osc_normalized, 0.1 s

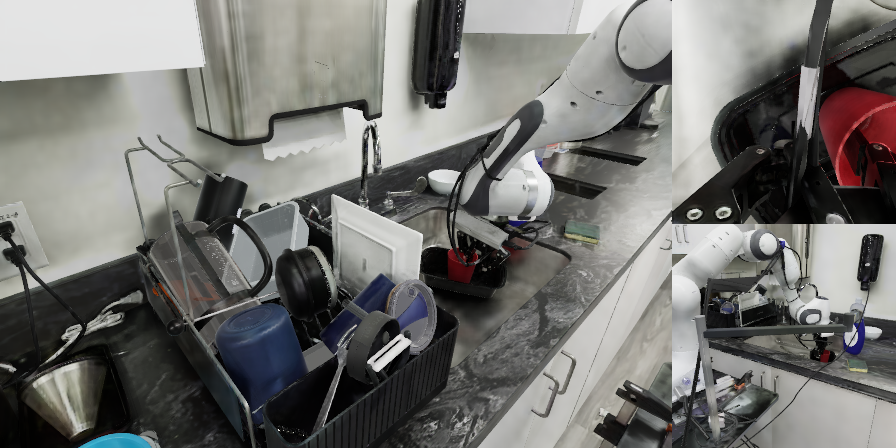R 586 -296 65, 11 1 -99, 99 1 11, 34. Camera 173 512 640, 68 -57 -46, -65 -76 -2

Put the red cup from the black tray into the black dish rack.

[0.001, 0.002, 0.002, 0.000, 0.000, 0.000, 0.99]
